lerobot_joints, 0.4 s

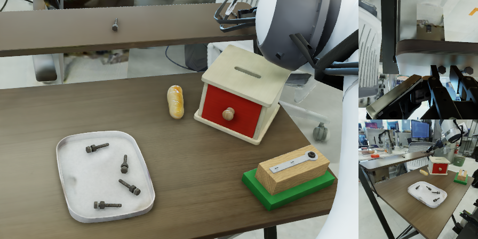R joints -15 65 2 -59 73 157 -93, 894 -190 143, 77 22 -60, -28 96 0, 24. Camera -97 213 690, 74 -22 -63, -17 -98 15
{"j1.pos": -15.1, "j2.pos": 64.6, "j3.pos": 2.1, "j4.pos": -59.1, "j5.pos": 72.9, "j6.pos": 156.5, "j7.pos": -93.1, "grip.pos": 26}

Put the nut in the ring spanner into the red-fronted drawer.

{"j1.pos": -14.2, "j2.pos": 55.1, "j3.pos": 0.1, "j4.pos": -68.9, "j5.pos": 71.9, "j6.pos": 156.6, "j7.pos": -90.6, "grip.pos": 26}
